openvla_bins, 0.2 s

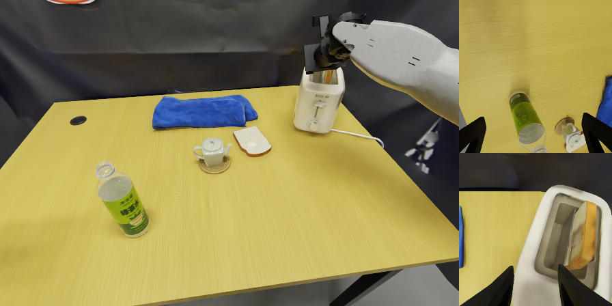R 255 -261 676, 8 -10 99, 99 -11 -9, 39. L -382 12 324, -2 45 89, -7 -89 45, 86. Base. Head -5 44. Camera 508, -1 -72 -69

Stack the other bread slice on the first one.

141 126 139 120 134 143 113 128 128 128 128 128 128 246 128 128 128 128 128
